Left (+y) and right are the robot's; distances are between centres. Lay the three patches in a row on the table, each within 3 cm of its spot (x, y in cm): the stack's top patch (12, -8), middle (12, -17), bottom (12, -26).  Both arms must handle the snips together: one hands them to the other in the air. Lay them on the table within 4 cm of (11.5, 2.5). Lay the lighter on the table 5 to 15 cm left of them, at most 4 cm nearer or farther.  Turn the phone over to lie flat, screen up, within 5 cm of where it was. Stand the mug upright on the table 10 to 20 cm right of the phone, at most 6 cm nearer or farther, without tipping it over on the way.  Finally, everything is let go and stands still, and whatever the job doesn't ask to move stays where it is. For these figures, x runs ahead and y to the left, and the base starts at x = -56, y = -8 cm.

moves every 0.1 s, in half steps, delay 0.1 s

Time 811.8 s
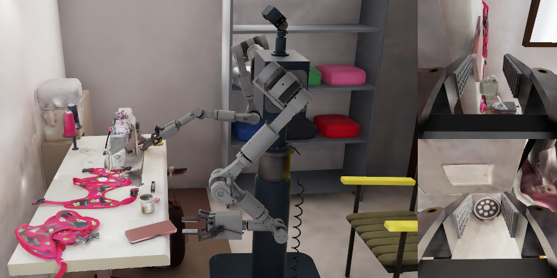C520 R416705792416553493491499600036e559664793 L478702592400500500500400500040e510652579 E500547

R500500500500500500509
hold
hold
hold
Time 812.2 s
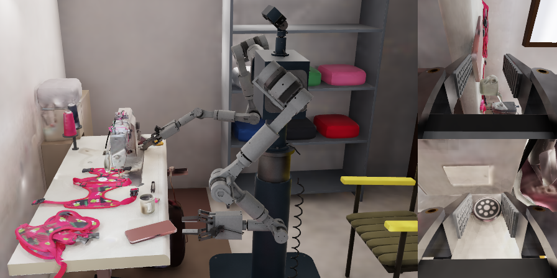C520 R416704792415553492491500600036e559664793 L478702592400500500500400500040e510652579 E500547

R506490500
R510478500
R510478502
R514480503
R516480503
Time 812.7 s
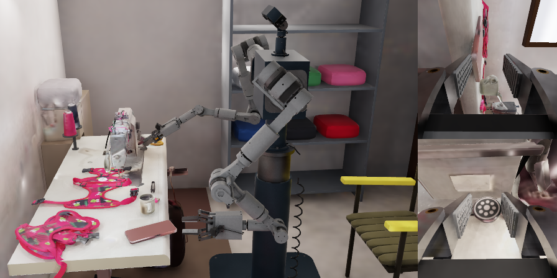C520 R418700792415553492490500600036e561664793 L478702592400500500500400500040e510652579 E500547

R516480503e513494515
R510490502e507496514
R502498502
hold
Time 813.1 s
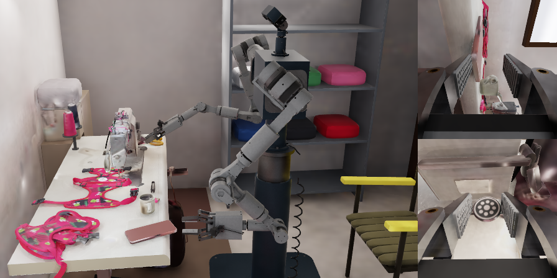C520 R420697793415552492491500600036e563663794 L478702592400500500500400500040e510652579 E500547

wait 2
R499504472500494498500e496500500
R496510402500478498500e484502493
R497514318498458498500e470504487
R511512254496444496500e459506483
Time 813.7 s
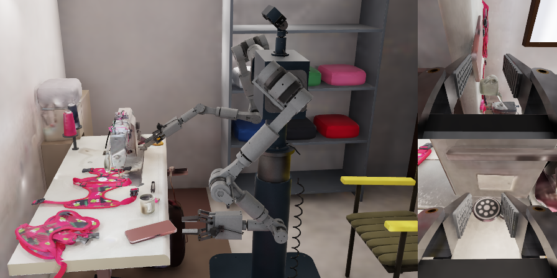C520 R420700772419554478474499597036e560664793 L478702592400500500500400500040e510652579 E500547

R533502227496436498500e453506480
R557492232498434502500e455504480
R572486264500440504500e459502483
R570486320500452504500e466500487
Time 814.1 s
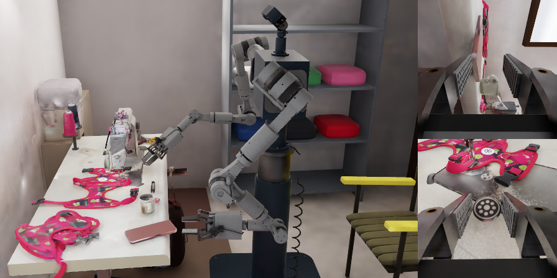C520 R429700722436554446436500577036e552665790 L478702592400500500500400500040e510652579 E500547

R548490396500470504500e480500493
R517494463500490502500e494500498
R502500494
hold
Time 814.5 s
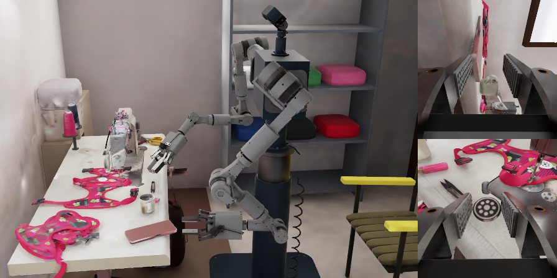C520 R438698702446553435423499564036e548665788 L478702592400500500500400500040e510652579 E500547

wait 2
R500514500e502500502
R500544500e504498504
R502552500e504498504
R504528502e502500502
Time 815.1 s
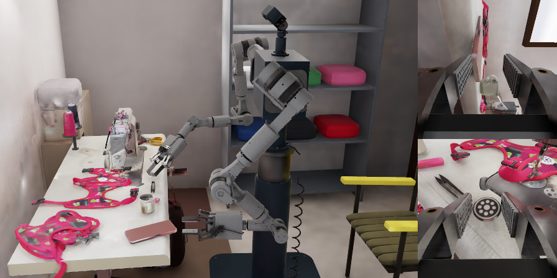C520 R437705702445553435423499564036e548665789 L478702592400500500500400500040e510652579 E500547

R502506500
hold
hold
hold
R500498500500500500514
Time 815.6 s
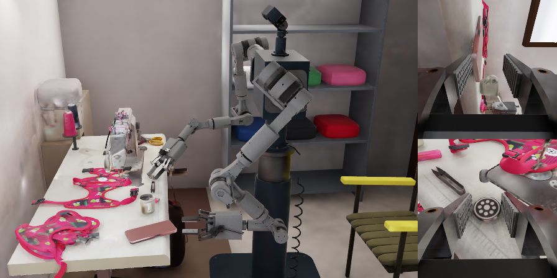C520 R438706702446553435423499564036e548665789 L478702592400500500500400500040e510652579 E500547

R500496500500500500514
R500486500500500500510
R500476500
R498472500e490498514
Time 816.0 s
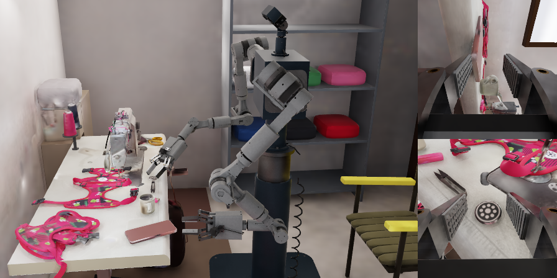C520 R438704701446553435423499564049e548664789 L478702592400500500500400500040e510652579 E500547

R500472500e489496516
R500478502
R500490500
hold
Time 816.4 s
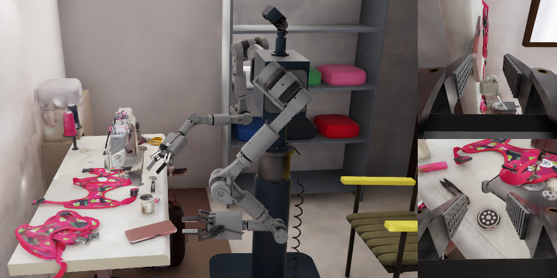C520 R438699702446553435423500564049e547664791 L478702592400500500500400500040e510652579 E500547

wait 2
R487502522500506500500e502500502
R457506579500524498500e514500505
R427510651498544496500e528500507
R418514715498556496500e540500509
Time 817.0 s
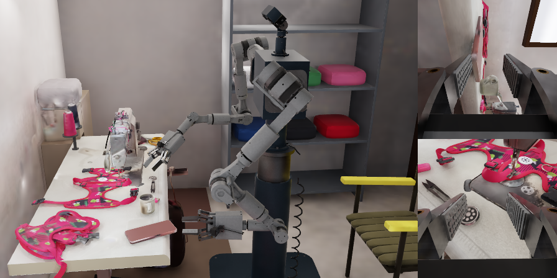C520 R431699714438553442432501573049e549664791 L478702592400500499500400500040e511652579 E500547

R430512760500564498500e546498510
R455506776502566500500e548498512
R484500760504560502500e544496512
R502492710504546502500e536496509
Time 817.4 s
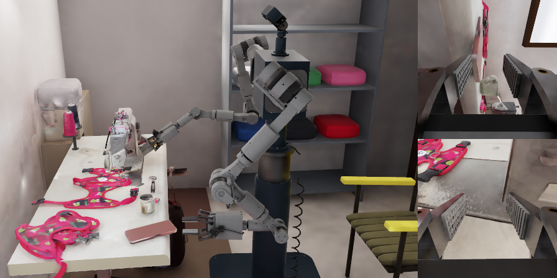C520 R417701769419553477473501596049e557664794 L478702592400500499500400500040e511652579 E500547

R509492628502526502500e520498507
R506498548502510500500e510498502
R502502506
hold
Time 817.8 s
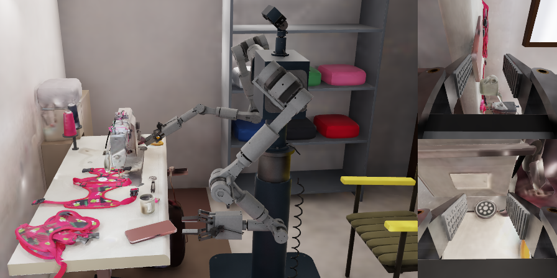C520 R419700793416553493491499600049e562663795 L478702592400500500500400500040e510652579 E500547

hold
hold
R490510500e494500502
R474530495e478502499
R472534493e476502497
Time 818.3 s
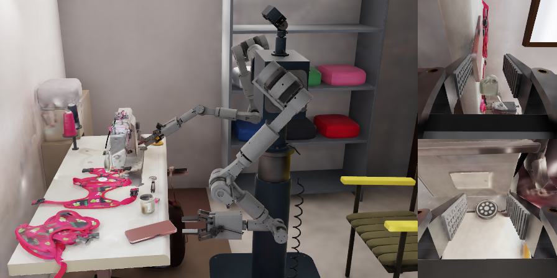C520 R417702792416553493491499600049e561664795 L478702592400500500500400500040e510652579 E500547

R486516496e488502500
R496502498
hold
hold
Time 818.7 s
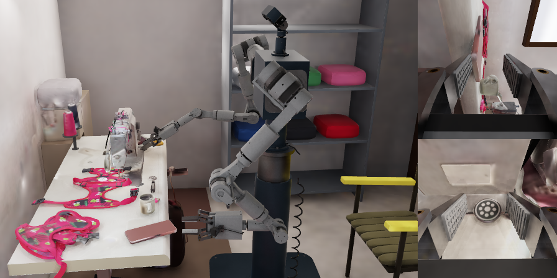C520 R415705792416553493491499600049e558664794 L478702592400500500500400500040e510652579 E500547

hold
R500500500500500500495
R500500500500500500495
R500498500500500500495
R500498500500500500495
R500500500500500500495
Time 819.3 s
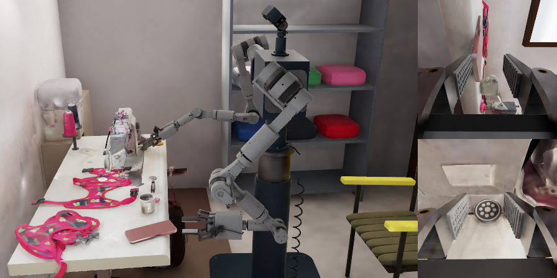C520 R415705792416553493491499600042e558664794 L478702592400500500500400500040e510652579 E500547

R500500500500500500495
R500500500500500500495
R500500500500500500495
R500500500500500500495
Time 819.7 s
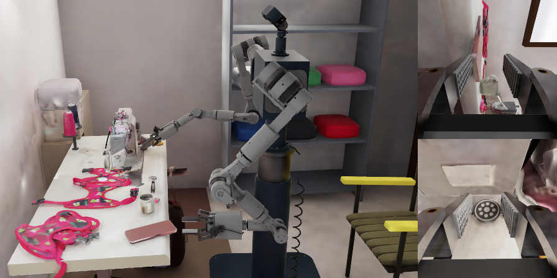C520 R415705792416553493491499600035e558664794 L478702592400500500500400500040e510652579 E500547

R500500500500500500495
R500500500500500500495
R500500500500500500509
hold
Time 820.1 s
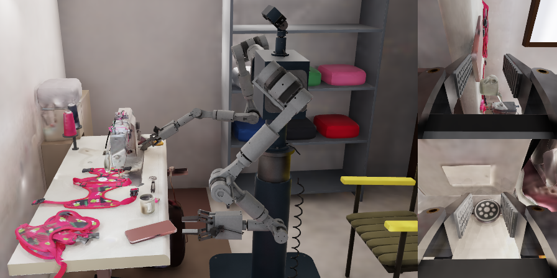C520 R415705792416553493491499600035e558664794 L478702592400500500500400500040e510652579 E500547

hold
hold
R506490500
R512480502
R512474502
